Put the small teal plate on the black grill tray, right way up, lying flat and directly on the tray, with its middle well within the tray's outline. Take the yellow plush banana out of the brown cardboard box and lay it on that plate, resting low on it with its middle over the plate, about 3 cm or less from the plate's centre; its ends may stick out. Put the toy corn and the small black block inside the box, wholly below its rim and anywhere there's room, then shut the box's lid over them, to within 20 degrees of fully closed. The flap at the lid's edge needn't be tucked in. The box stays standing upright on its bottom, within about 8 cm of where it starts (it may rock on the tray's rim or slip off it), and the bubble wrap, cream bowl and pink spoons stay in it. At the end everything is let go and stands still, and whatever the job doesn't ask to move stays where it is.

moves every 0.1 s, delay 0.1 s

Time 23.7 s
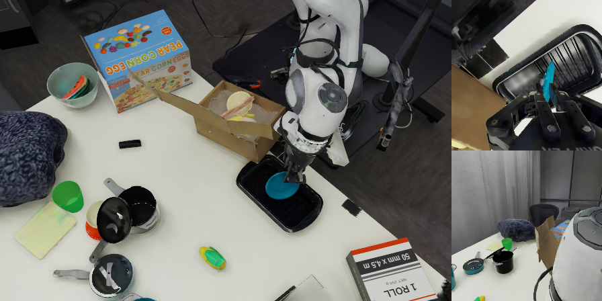C557 R543762398483599499512501401019e562620485

R496510489499501501518
R496512491499501501512
R496516494499501501521
R496519496499501500512
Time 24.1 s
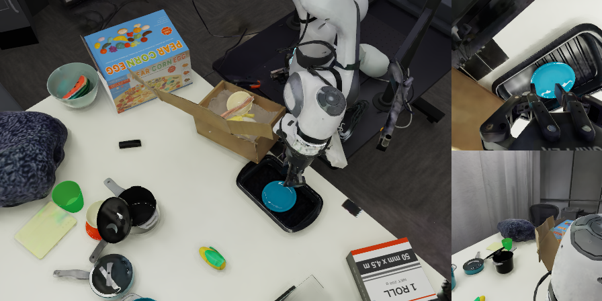C557 R543765399483599499512501401039e560621483

R496521497499501500522
R496521496499501500513
R497516495499501500524
R497512494499501500515
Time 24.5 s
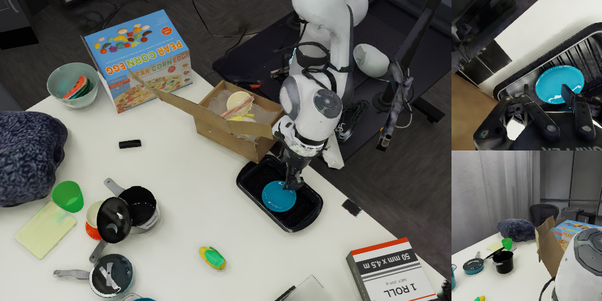C557 R542770401483599500512502401062e558622482

R497507493498501501520
R497504492498501501512
R497502492498501501505
R498501491
